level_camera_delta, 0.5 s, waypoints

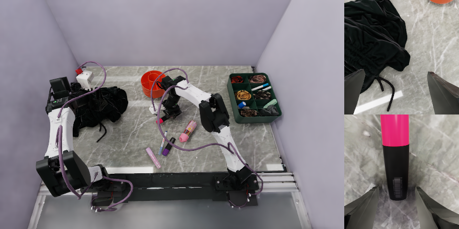R 5 937 544, -31 92 -23, -59 1 81, 52. L -331 739 502, 32 60 74, 94 -12 -31, 86. Camera 956, 2 86 50, 100 -2 0

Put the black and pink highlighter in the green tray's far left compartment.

R498498499500500501459 L500499500500500501500
